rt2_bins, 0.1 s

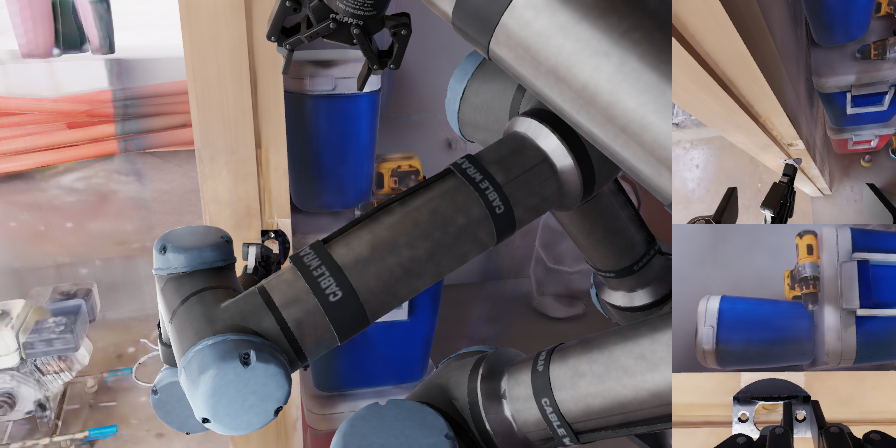R 390 228 78, 82 -57 -2, -2 0 -100, 16. L 297 182 349, 62 4 -78, -27 -93 -26, 88. Camera -346 474 455, 84 -40 -38, -44 -90 -2

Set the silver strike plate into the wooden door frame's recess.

0 129 127 128 128 128 128 255 128 128 128 128 128 128 0
